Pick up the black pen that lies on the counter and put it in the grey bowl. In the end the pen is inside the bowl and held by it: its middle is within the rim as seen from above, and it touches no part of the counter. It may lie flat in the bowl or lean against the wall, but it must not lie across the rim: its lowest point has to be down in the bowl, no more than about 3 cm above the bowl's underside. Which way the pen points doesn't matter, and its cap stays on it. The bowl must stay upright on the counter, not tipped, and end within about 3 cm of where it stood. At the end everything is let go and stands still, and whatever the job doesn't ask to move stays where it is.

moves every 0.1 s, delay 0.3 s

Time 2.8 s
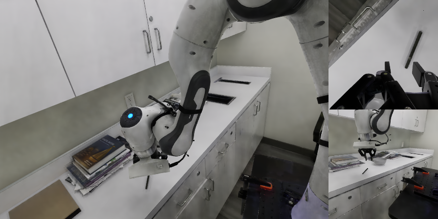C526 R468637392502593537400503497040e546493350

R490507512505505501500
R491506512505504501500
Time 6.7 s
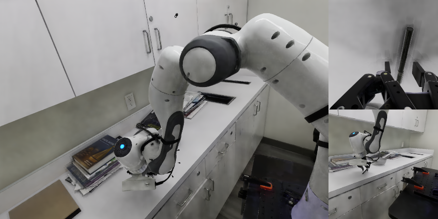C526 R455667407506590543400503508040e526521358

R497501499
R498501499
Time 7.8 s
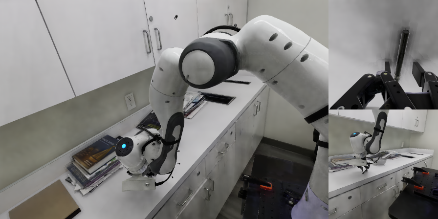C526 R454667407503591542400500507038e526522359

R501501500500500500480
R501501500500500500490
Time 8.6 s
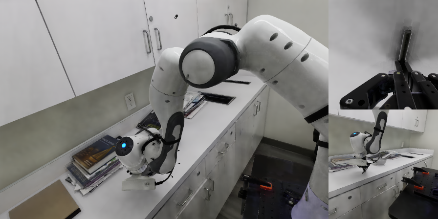C526 R453665408502590543400499507009e527520359

R532448537502514492492
R532463535501513492492
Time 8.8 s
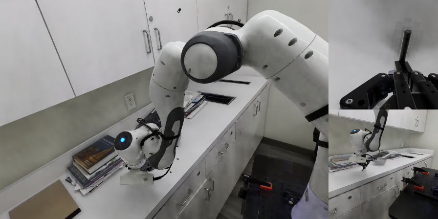C526 R453657413502590544400498509009e529517359

R531476533501513492492
R522487521500509493492
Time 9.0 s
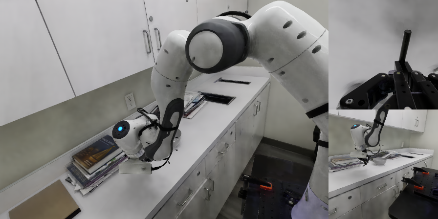C526 R456648420507588546401499517009e532513359

R520492524500509494492
R519495528500509494492
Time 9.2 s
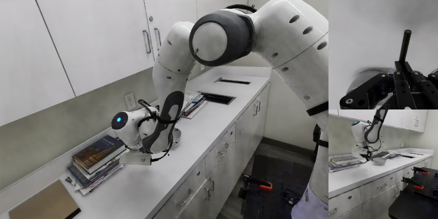C526 R460644426512588547403501523009e534511359

R519497534500510494492
R515499528500508494492
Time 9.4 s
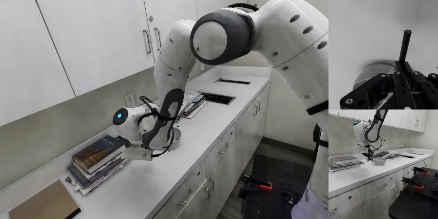C526 R463643430515587547404502527009e534511360

R513500525499507494492
R510501520499507494492
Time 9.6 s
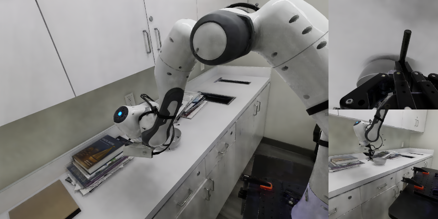C526 R467642437520586548406503533009e534512361

R509500518499506495492
R507500515499505495492
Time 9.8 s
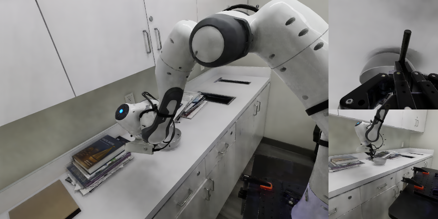C526 R469642440522585548407504536009e534513362

R507500512498504496492
R506500509498504496492
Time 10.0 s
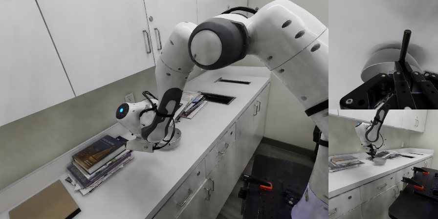C526 R470642443524584548408505539009e534514363

R506500508498504496492
R506499507498503496492
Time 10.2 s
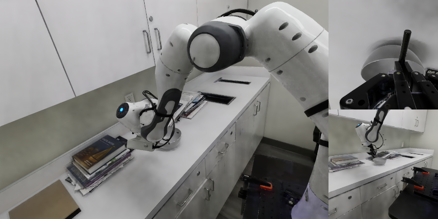C526 R471643446526584548409505541009e533515364

R505499506497503496492
R505499506497503496492
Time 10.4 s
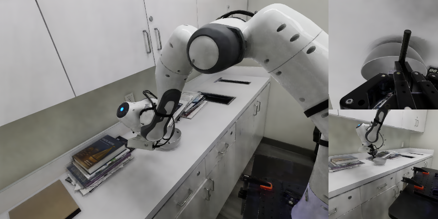C526 R472643448527583548410505543009e533516365

R504499503497503496492
R503499501497502496492
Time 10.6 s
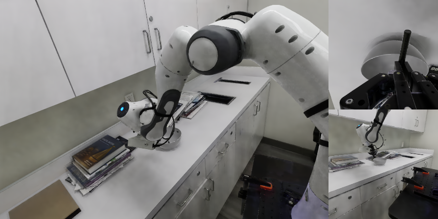C526 R472643449528583548410505543009e533517365

R502500498497501496492
R502499497497501497492
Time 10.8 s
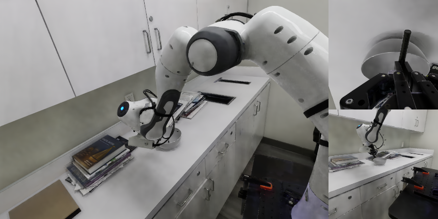C526 R473642450529583548411505545009e533517365

R502499496497501497492
R502499496497501497492
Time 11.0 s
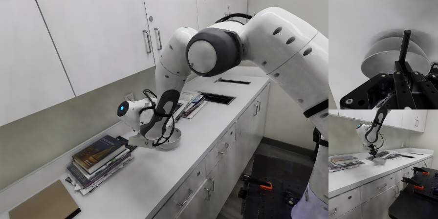C526 R473643451529583548411505545009e533518365

R501498497497500497492
R500499497
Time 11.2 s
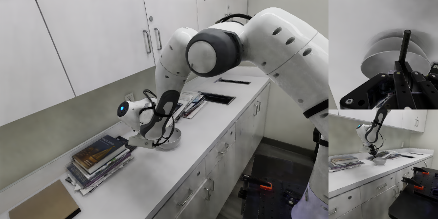C526 R473643451530583548411506545009e533518366

R499500497
R499501498
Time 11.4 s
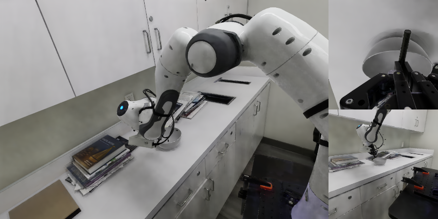C526 R473642450531583546411508545009e533518366

hold
hold
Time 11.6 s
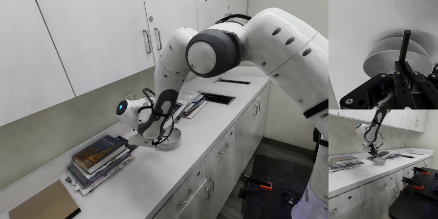C526 R473642450532583546411509545009e533518365

hold
hold
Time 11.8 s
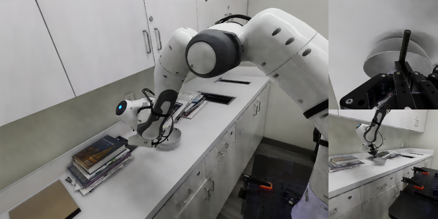C526 R473642450532583545411509545009e532518365

hold
R506497514
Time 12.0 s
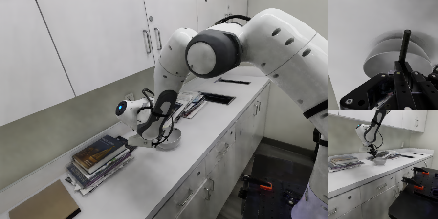C526 R473643450532583545411509545009e532518365

R512496527
R513496529
R516498537
R516501541
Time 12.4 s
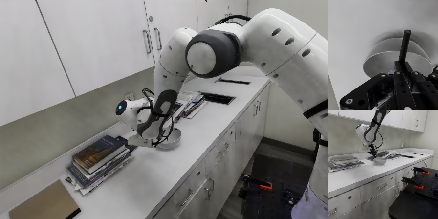C526 R474642452532583545411510545009e533518366

R515503545
R510504535
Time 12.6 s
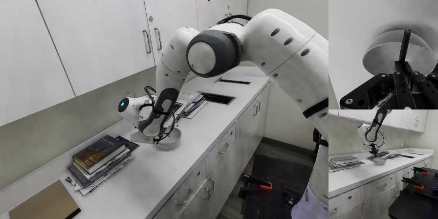C526 R477641458533583545412510546009e534519368

R506517530
R503529526
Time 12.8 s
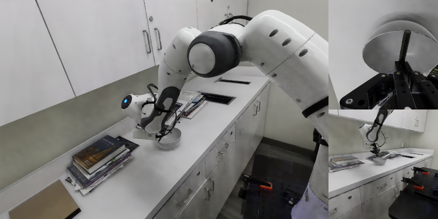C526 R480640462534583545412511546009e535520370

R502536524
R499541519
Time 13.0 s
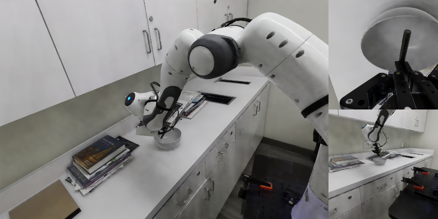C526 R482641467534583544412511546009e536522372

R497542514501499503492
R495537510501499503492
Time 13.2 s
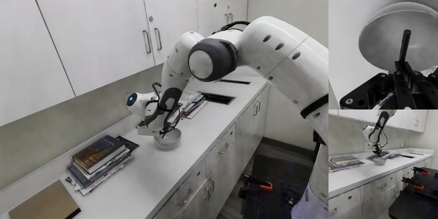C526 R484647470534583544412512546009e535527374

R493531508502499503492
R493522507502499503492
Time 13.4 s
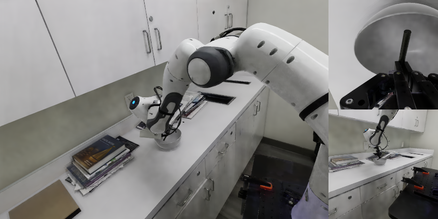C526 R485652471534583544412512546009e535530375

R494515507502499503492
R494508507503500503518
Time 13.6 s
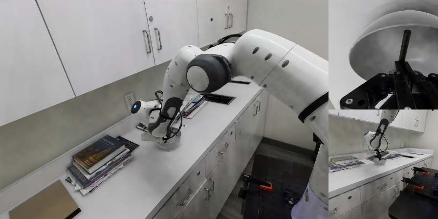C526 R484657471534583543412512546009e534534376

R495504507503500503518
R495502506502500503518
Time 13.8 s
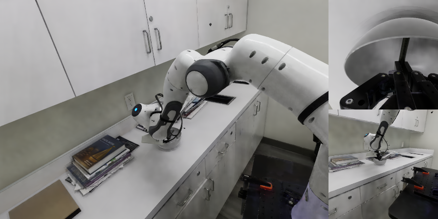C526 R484660471534584543412512545009e533536377

R496501505502500503509
R495492502502500503500
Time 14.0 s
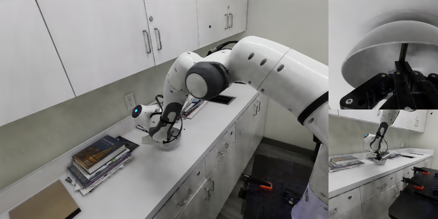C526 R484660472534583544412512545021e533538377

R494483500502500502500
R493465494
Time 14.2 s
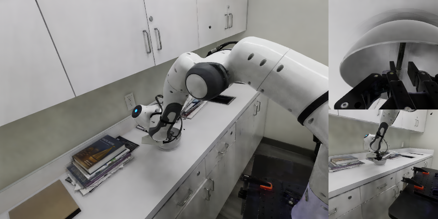C526 R484660472534583544412512545027e533538377

R492449488
R496434478501500501540
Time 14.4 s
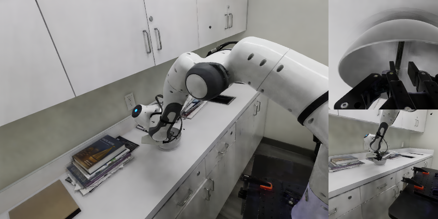C526 R483660472533584544411511545026e533537377

R503425468500500499540
R517428454499500499540
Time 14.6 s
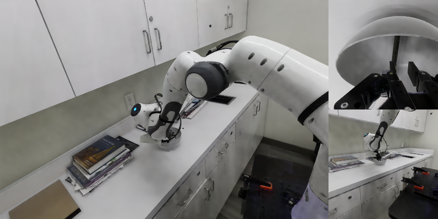C526 R480655473531584545411509545026e533535376

R530435443499501498540
R532456451498501498540
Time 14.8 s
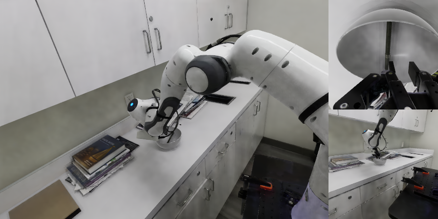C526 R477646471530583546411507545037e534528373

R530474464499502498534
R525487477500502499525
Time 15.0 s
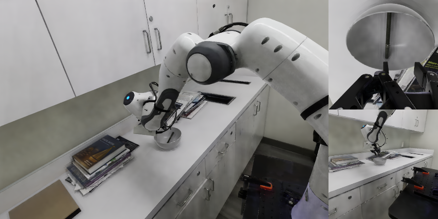C526 R477636466530583547411507544054e535520370

R519495486500502499517
R514497490501502500509
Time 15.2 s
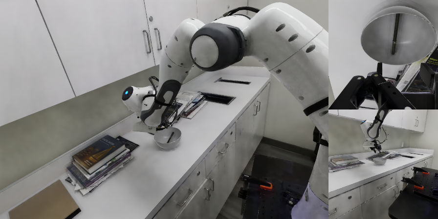C526 R480631461530584546410509544070e537513367

R510497492
R507496494
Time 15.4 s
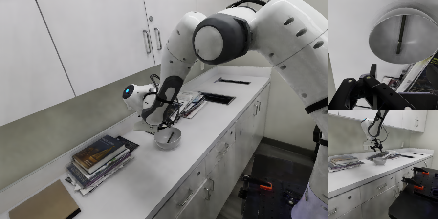C526 R482630459531584545411510544087e538511366

R504495496
R501497499
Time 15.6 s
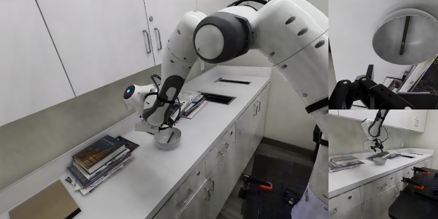C526 R484630458532584544412510546087e539509365

R500498501
R499501503
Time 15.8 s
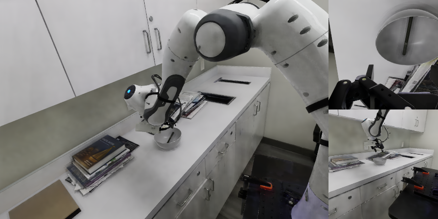C526 R485630457533584544412510546087e539508364

R499502503
R499502502
